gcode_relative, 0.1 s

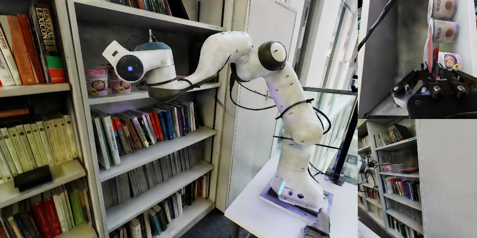R 611 430 582, 86 -51 1, -1 -3 -100, 25. Camera -110 861 601, 66 -69 -31, -72 -69 1

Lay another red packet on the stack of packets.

G91 G1 X0.0 Y0.0 Z0.0 A0.1 B0.0 C0.2 S25.9
